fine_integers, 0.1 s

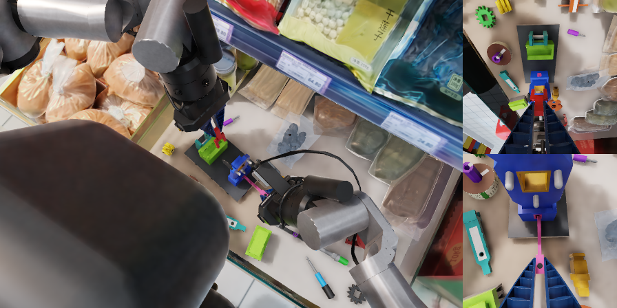R 316 -80 43, 9 49 -87, 98 -18 0, 10. L 341 72 195, -4 -25 -97, 99 -17 0, 12. Camera 112 -112 886, 28 18 -94, 54 -84 0
31575,-7998,4256,-21175,-17590,-5647,1042,34094,7198,19547,22632,19082,-2961,1169

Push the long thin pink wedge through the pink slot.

31607,-7473,4276,-21171,-17583,-5636,0,34090,7205,19543,22629,19065,-2954,0
